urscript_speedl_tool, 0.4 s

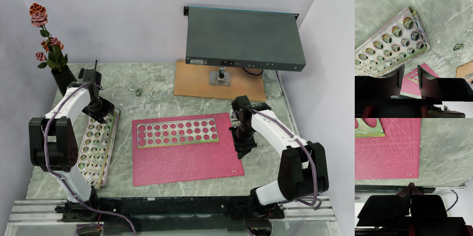R 258 874 366, 1 100 -1, 100 -1 8, 0. L -283 873 531, -8 96 26, 54 -18 82, 38. Camera 949, 1 85 52, 100 -1 0

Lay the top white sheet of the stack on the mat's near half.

speedl(in_tool([0.001, -0.002, 0.002, 0.00, 0.00, 0.00]), a=5) # right
rq_move(255) # right
speedl(in_tool([0.027, -0.126, 0.019, 0.21, -0.16, -0.56]), a=5) # left
rq_move(164) # left
